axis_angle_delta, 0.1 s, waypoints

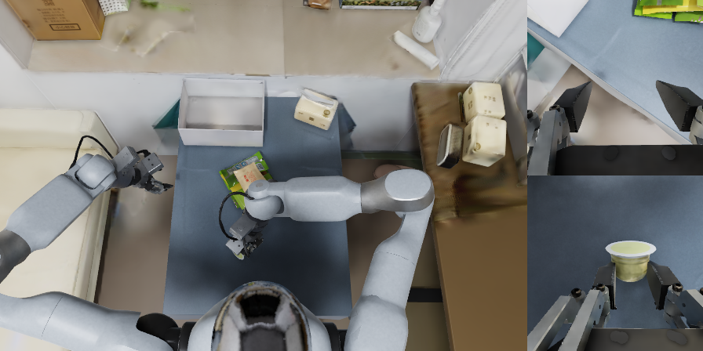R 272 54 65, -25 21 -95, 65 76 -1, 31. L 484 301 133, 29 -41 -86, -81 -59 1, 70. Camera 38 8 1307, 36 -2 -93, 1 -100 2

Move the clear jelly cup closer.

right position: 3.5 -2.5 -0.6; rotation: 0.00 0.00 -1.00 12.0; gripper: 2.1
left position: 0.0 0.0 -0.1; rotation: 0.02 0.26 0.96 0.1; gripper: 7.1
